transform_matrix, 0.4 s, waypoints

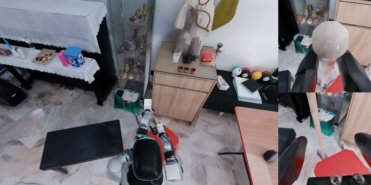R 372 -108 775, 86 29 -42, 34 -94 5, 69. L 466 -35 958, 91 -3 -41, -1 -100 4, 20. Camera -123 20 1797, 64 0 -77, 0 -100 0
right matrix: 0.380 0.344 0.859 0.372 0.191 -0.938 0.291 -0.108 0.905 0.053 -0.422 0.775; gripper: 0.069
left matrix: 0.407 -0.015 0.913 0.466 0.028 -0.999 -0.029 -0.035 0.913 0.038 -0.407 0.958; gripper: 0.020

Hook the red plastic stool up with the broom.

right matrix: 0.323 0.374 0.870 0.388 0.188 -0.926 0.328 -0.094 0.928 0.057 -0.369 0.796
left matrix: 0.414 -0.018 0.910 0.461 0.024 -0.999 -0.030 -0.041 0.910 0.034 -0.413 0.955; gripper: 0.000
